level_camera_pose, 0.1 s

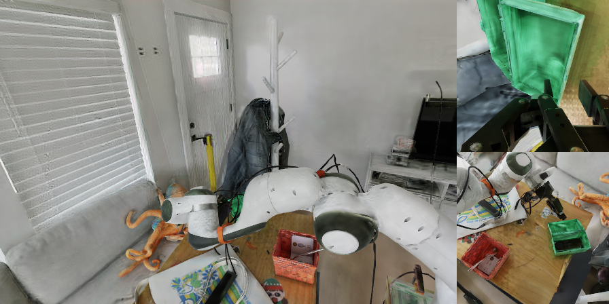R -48 592 808, 52 53 68, -56 81 -20, 34. Camera 635, -2 37 93, 100 6 0
R488648452552553568444581480034

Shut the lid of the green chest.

R489650454554551568445582482034
